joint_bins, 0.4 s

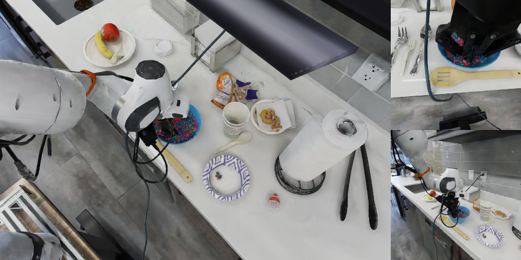R joints -12 16 10 -129 -5 147 11, 543 -19 41, 0 0 -100, -17 -98 0, 14. Camera 302 -369 876, 34 30 -89, 66 -75 0

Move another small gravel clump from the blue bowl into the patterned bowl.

122 114 124 131 134 113 114 0
